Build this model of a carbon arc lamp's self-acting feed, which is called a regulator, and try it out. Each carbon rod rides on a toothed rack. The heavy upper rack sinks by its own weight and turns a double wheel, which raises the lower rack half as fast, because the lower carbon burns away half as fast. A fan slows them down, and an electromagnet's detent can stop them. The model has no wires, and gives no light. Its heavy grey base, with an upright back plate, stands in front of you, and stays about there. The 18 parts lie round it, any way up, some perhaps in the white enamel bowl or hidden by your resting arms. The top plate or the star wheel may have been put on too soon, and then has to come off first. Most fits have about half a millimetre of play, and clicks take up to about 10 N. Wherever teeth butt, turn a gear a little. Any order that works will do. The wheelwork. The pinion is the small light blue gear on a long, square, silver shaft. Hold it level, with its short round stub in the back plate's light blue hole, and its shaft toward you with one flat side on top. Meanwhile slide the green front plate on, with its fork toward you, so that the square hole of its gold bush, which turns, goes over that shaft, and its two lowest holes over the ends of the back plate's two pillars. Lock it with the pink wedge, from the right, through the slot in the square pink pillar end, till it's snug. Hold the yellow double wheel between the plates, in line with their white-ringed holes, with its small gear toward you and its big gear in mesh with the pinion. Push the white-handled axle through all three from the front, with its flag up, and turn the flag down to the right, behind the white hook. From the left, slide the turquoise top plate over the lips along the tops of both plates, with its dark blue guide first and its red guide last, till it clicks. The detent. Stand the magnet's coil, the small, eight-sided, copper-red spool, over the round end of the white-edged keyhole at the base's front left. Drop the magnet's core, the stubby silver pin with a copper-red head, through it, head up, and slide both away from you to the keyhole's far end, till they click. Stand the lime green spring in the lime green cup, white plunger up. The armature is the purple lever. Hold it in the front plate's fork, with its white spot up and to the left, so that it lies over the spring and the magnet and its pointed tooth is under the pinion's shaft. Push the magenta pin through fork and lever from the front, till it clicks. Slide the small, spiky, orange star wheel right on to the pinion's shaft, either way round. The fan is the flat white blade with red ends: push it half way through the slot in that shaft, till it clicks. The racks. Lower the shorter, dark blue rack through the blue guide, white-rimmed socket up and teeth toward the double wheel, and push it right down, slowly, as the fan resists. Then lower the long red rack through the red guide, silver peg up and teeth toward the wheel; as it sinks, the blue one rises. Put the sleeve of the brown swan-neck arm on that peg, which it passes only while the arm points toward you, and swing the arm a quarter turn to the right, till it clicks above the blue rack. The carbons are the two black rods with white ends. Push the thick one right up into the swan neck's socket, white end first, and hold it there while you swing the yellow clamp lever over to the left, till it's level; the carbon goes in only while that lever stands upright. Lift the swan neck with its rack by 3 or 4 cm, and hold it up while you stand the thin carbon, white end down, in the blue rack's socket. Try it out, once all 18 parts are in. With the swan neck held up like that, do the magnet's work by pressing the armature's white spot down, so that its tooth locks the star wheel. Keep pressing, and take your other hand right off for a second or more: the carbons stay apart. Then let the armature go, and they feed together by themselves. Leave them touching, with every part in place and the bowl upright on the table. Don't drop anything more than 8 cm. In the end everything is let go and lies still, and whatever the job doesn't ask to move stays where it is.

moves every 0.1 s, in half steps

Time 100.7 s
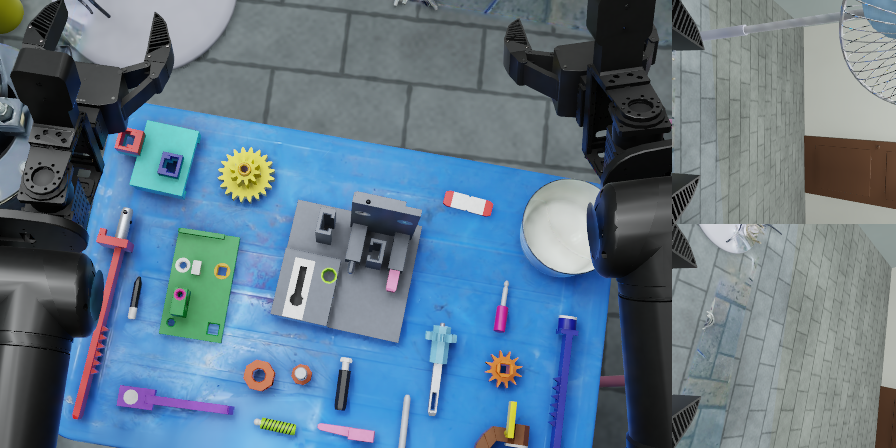C578 R559725355490559580599497515094e569687224 L443722360514524596599500485095e429690215

L505508477495504505466
L513514454489508507466
L525526419481514512471
L532532392476520517486e427480430
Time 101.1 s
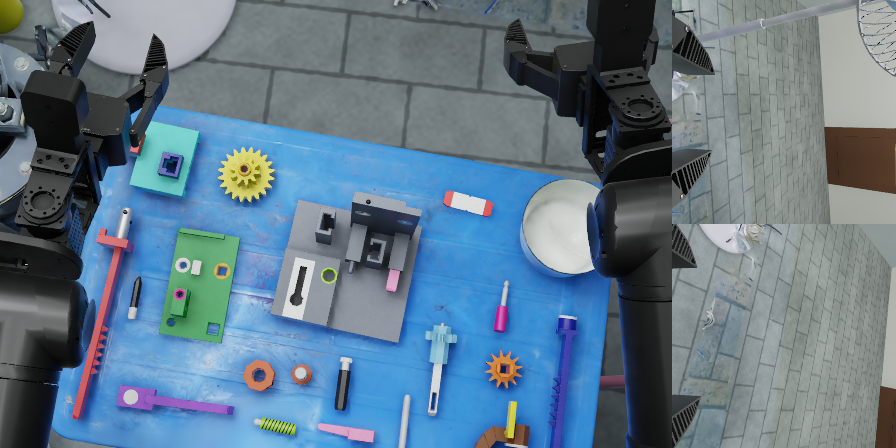C578 R559725355490559580599497515094e569687224 L446727348519535592597505478062e425689207

L536536379474522519500e417472429
L538536377474524519500
L544536374474526515500
L538536375476528517500
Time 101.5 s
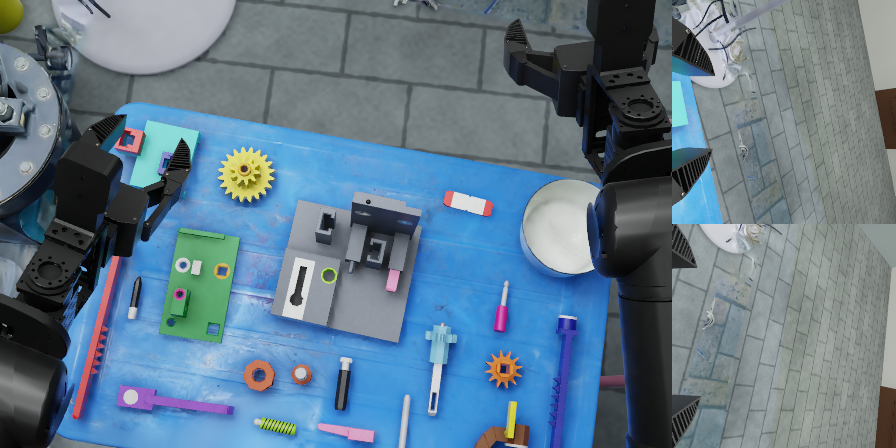C578 R559725355490559580599497515094e569687224 L453735323527555579591512460061e411683195

L536536377476528515500
L538536375476528515500
L538534377475528513500
L538536375475530511500
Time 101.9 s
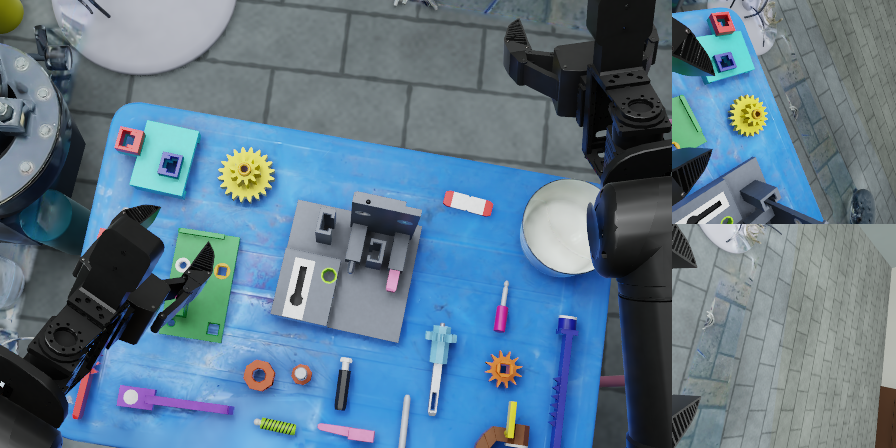C578 R559725355490559580599497515094e569687224 L460742297535571561580512441061e402676188

L536536377477530511500
L536538375477530511500
L538538375475532509500
L538536375475534509500
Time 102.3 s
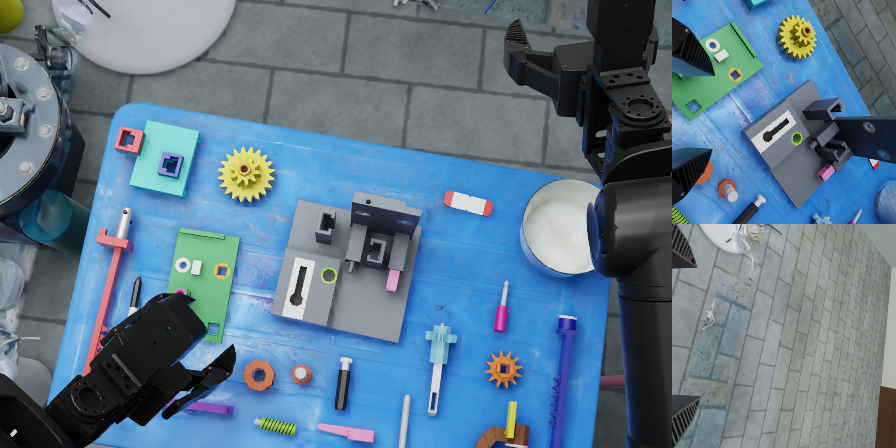C578 R559725355490559580599497515094e569687224 L467750272540583539563505423061e395670188

L539544401483528506500
L542554429486522504500
L530552464490512501500
L522540497
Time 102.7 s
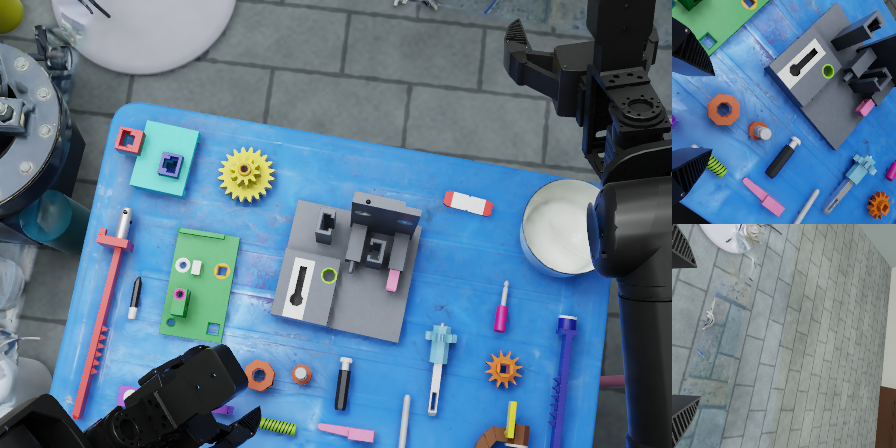C578 R559725355490559580599497515094e569687224 L474759259543586526553500415061e394671190

L509520507
L504506502
hold
hold
L507516505
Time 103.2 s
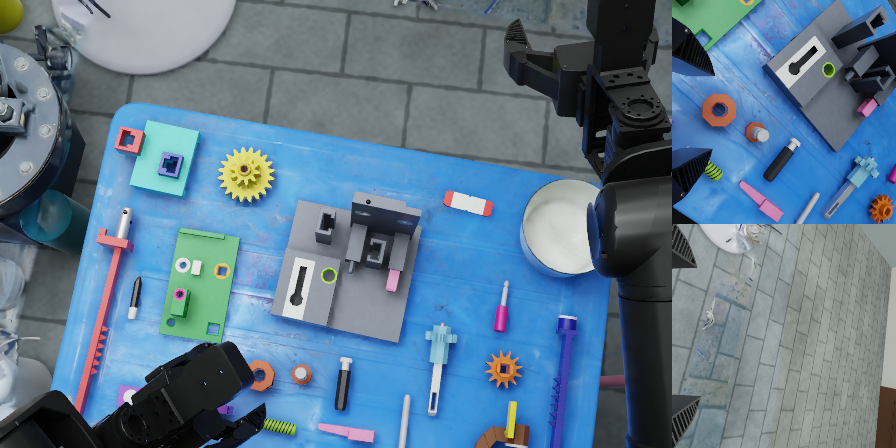C578 R559725355490559580599497515094e569687224 L475762260543586526553500415061e396673191

L513528511502500502500
L511520507
L509516505
L507518507
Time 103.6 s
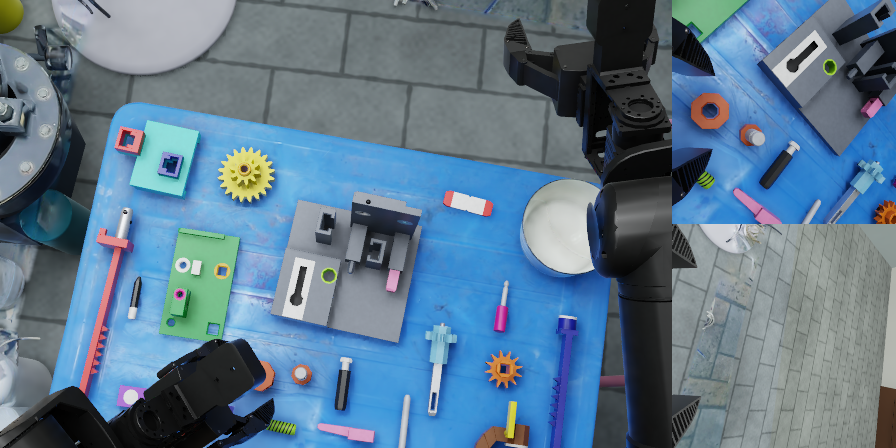C578 R559725355490559580599497515094e569687224 L477766262542586527553501415061e398675193

L509518507
L507514505
L507512505
L507512505
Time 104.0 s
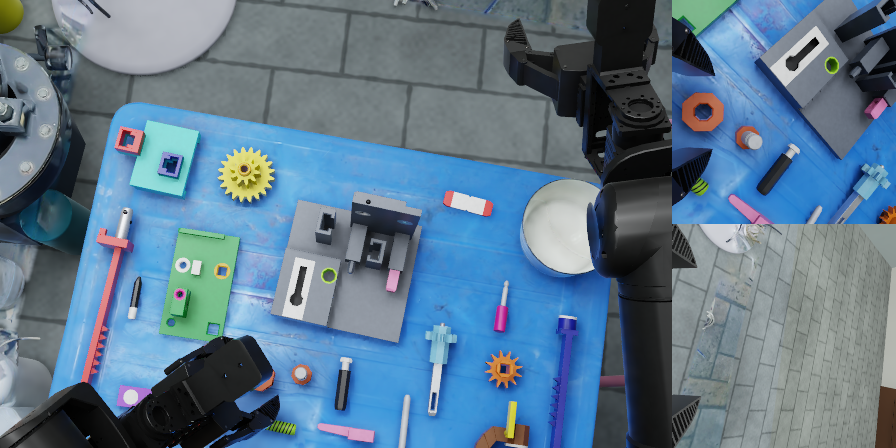C578 R559725355490559580599497515094e569687224 L478769263542587527553501415061e400677194

L509512505
L504510504
L502506502500500500460
L502504502500500500460
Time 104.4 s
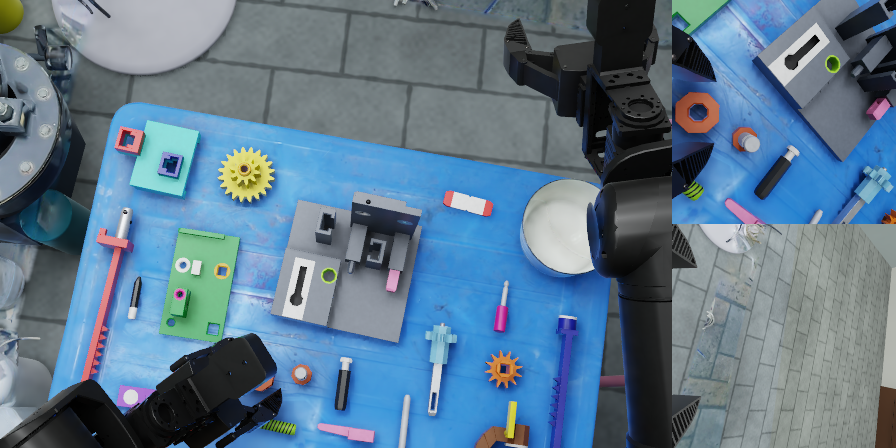C578 R559725355490559580599497515094e569687224 L479771263542587527553501415043e401678194

L502502500500500500460
L502500500500500500467
L500500500500500500467
L500500500500500500467
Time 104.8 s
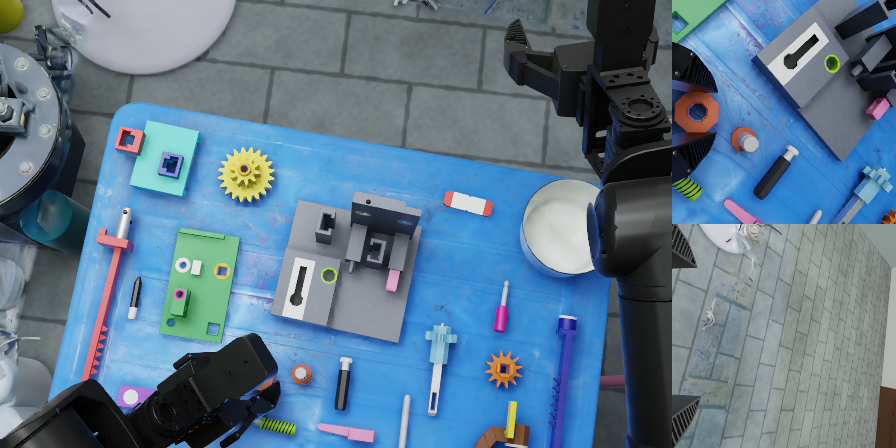C578 R559725355490559580599497515094e569687224 L479771263542587527553501415034e402678194

L500482500
L500462500
L513448527
L526446549502500498490
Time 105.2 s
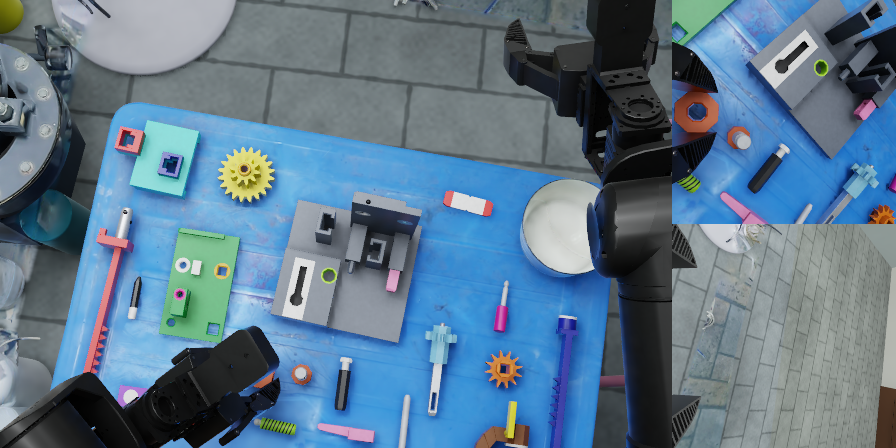C578 R559725355490559580599497515094e569687224 L480764266542587526553500415034e402678196

L534454570505500495490
L534472567
L527486557
L519490540502498498490
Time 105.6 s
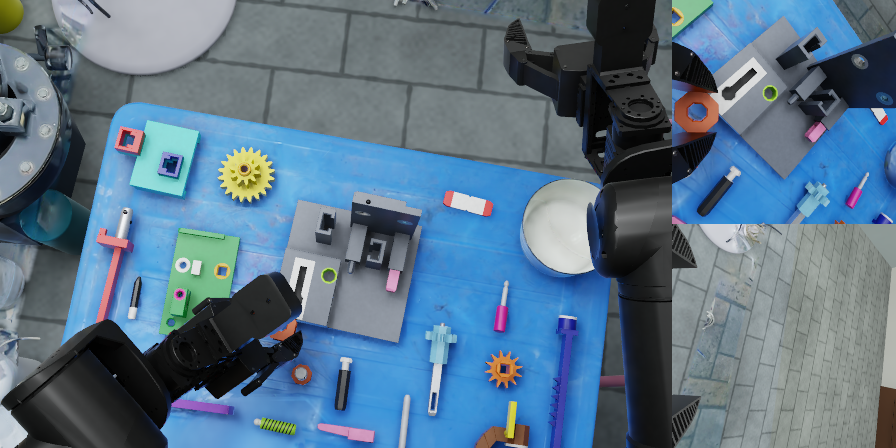C578 R559725355490559580599497515094e569687224 L486759277543586528553501415034e406682204

L516496532
L513502529
L511500529
L509502523
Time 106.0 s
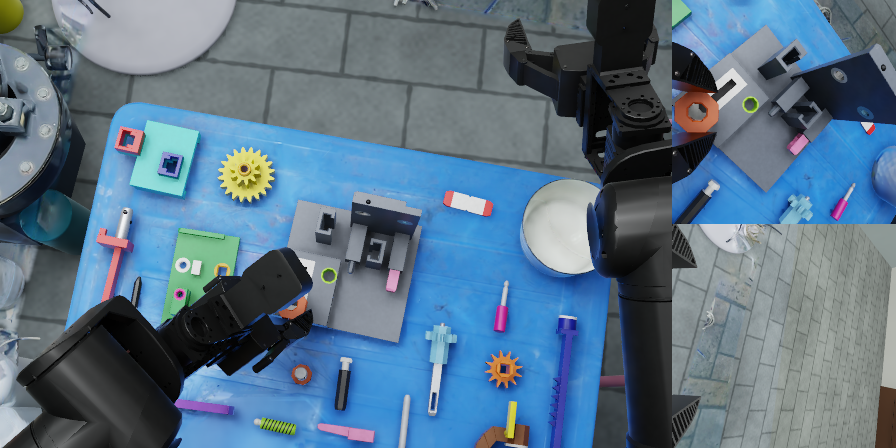C578 R559725355490559580599497515094e569687224 L489759283544585529554501416034e409684208

L508502517
L505506509
L500512504
L500514502
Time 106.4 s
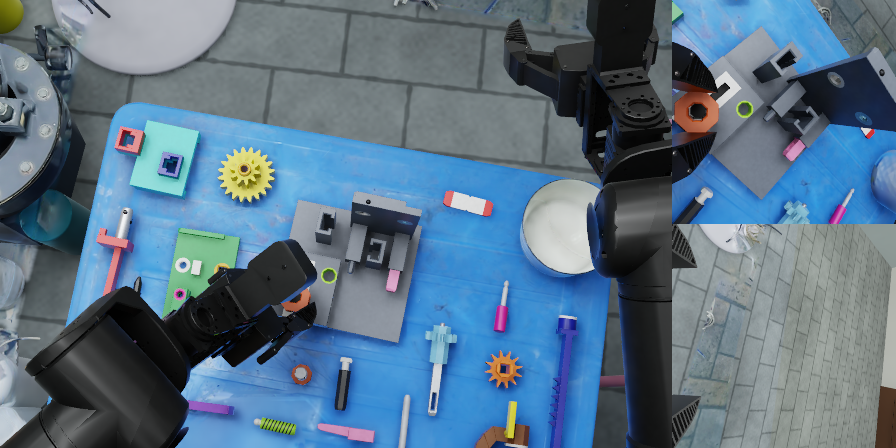C578 R559725355490559580599497515094e569687224 L490761285544585529554501416034e411684210

L502514502
L502508502
L500504502
hold
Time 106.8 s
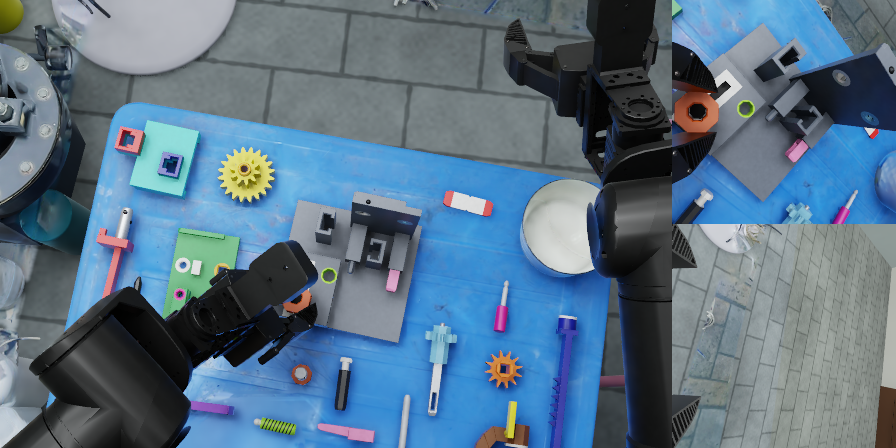C578 R559725355490559580599497515094e569687224 L490762285544585529554501416034e411685210

hold
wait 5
L500502502502500500490
L500504502
L498510498
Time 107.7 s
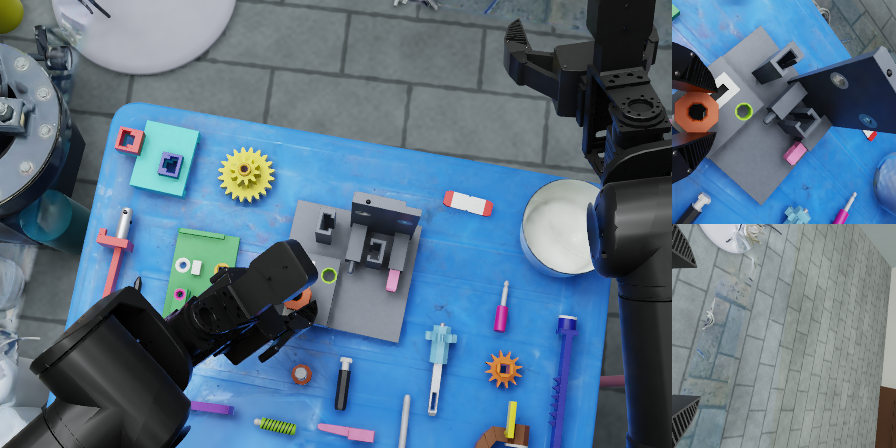C578 R559725355490559580599497515094e569687224 L490763286544585530554502416034e411685210

L500514498
L500514498
L500508498
hold
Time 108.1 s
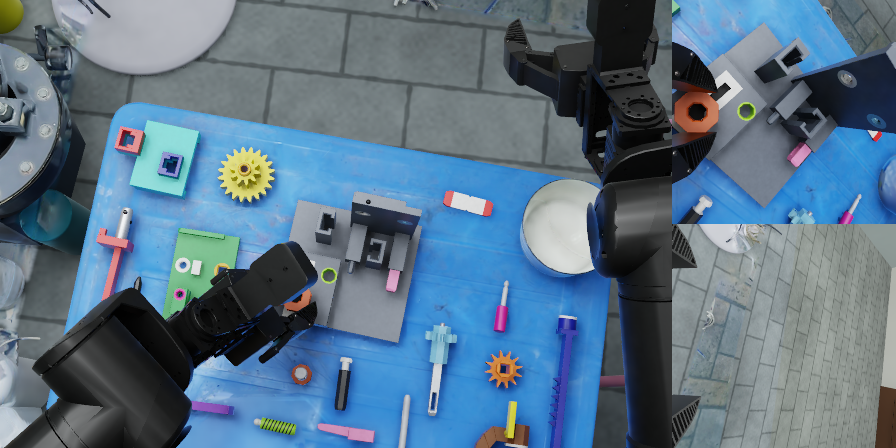C578 R559725355490559580599497515094e569687224 L490765286544585529554501416034e412685210

hold
hold
L500500498500500500514
L500500498500500500514
L500500500500500500512
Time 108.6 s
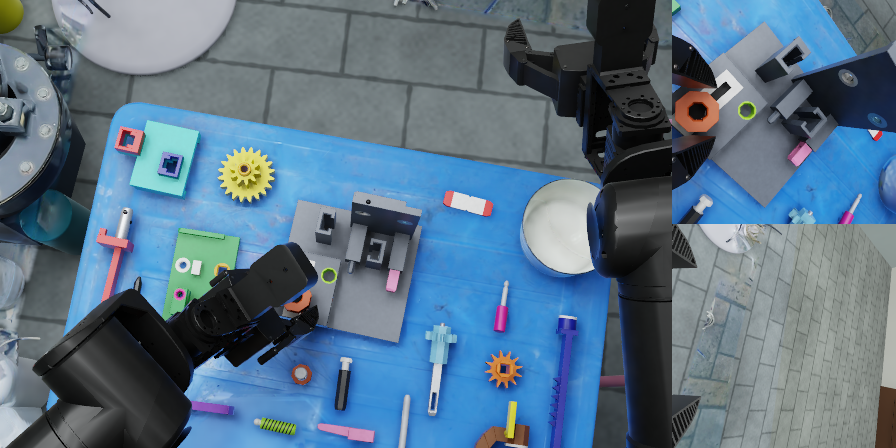C578 R559725355490559580599497515094e569687224 L490765285544585529554501416041e412685210

L500500500500500500505
hold
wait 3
L491484495
L485470490
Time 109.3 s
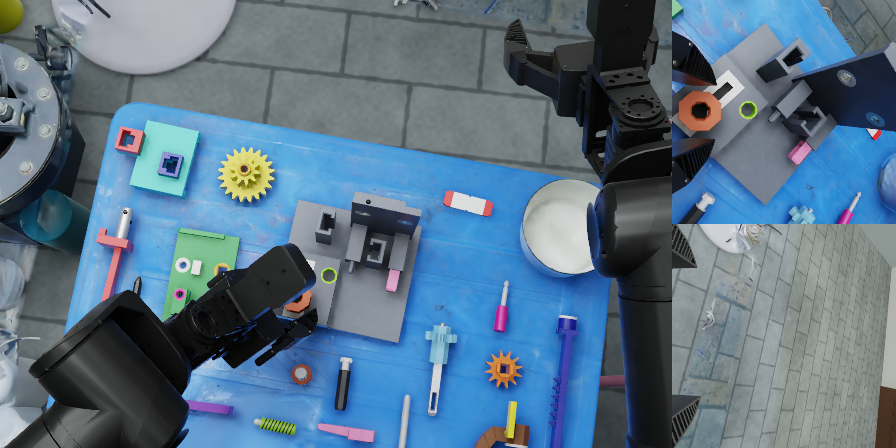C578 R559725355490559580599497515094e569687224 L489763285544585530554502416046e410684208

L476454469
L472442447
L478460412498500502495
L487480389496500502495
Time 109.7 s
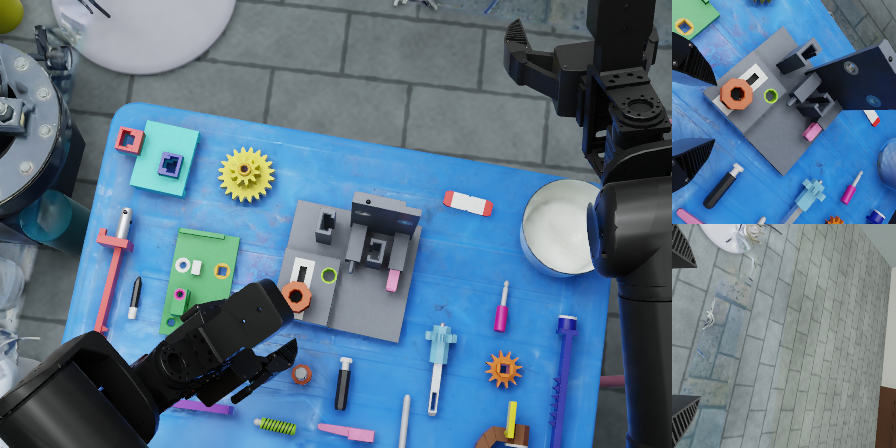C578 R559725355490559580599497515094e569687224 L484754272543585530554502416044e403680200

L504510395494502501500
L511528420494500503500
L515534460
L517534488
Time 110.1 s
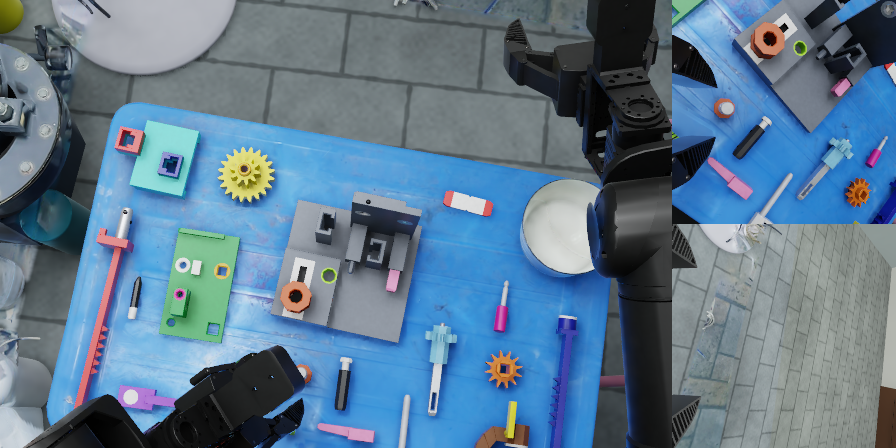C578 R559725355490559580599497515094e569687224 L486759259542587527554500416042e403678192

L507520505
L502506502
hold
hold
L507512507502500498500
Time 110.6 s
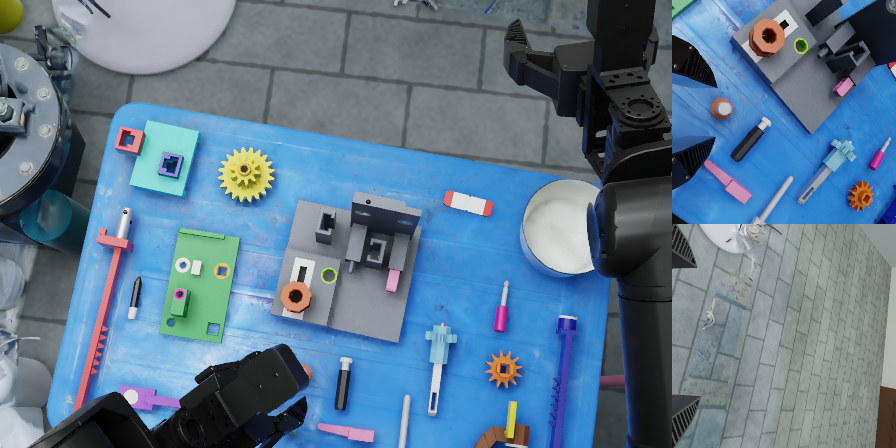C578 R559725355490559580599497515094e569687224 L487761260542587527554500416042e404679193

L512524513
L507520507
L507516507
L509516507
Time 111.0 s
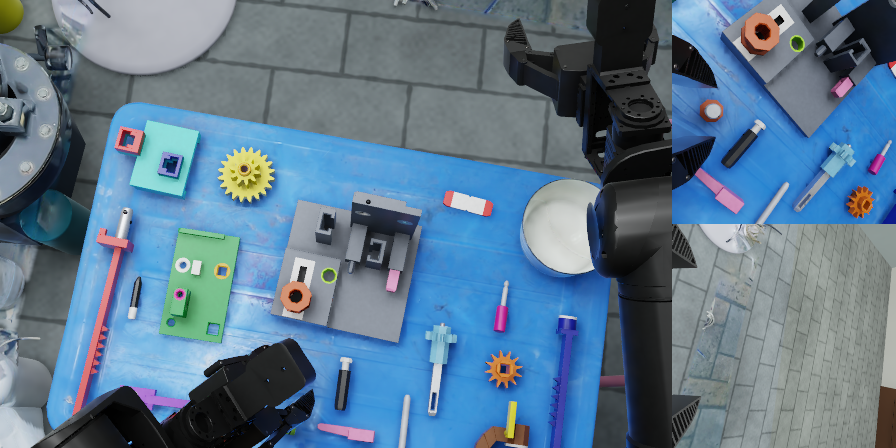C578 R559725355490559580599497515094e569687224 L489764262543586528554501416042e406680194

L507518507
L507514505500500498500
L507512505
L506512503
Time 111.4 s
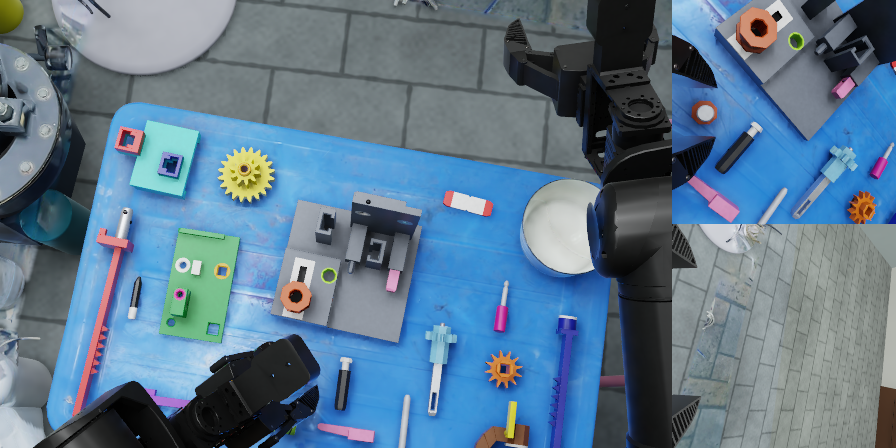C578 R559725355490559580599497515094e569687224 L490767263543586528554500416042e408681195

L506512503
L504510502
L502506500500502500460
L502502500500502500460
